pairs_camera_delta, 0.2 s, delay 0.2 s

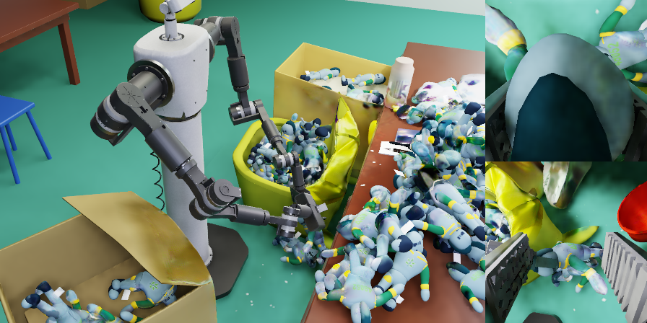R 304 204 1964, 49 12 86, 37 87 -33, 46. L 273 251 2215, 17 95 27, -27 -22 94, 45. Camera 1767, 0 -83 -56

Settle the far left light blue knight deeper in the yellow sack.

R: position x=+0 y=+0 z=+0 rotation rx=+0.0 ry=-0.1 rz=+0.0 grip=-2 | L: position x=+2 y=+22 z=+14 rotation rx=-0.2 ry=+1.0 rz=+0.0 grip=-45
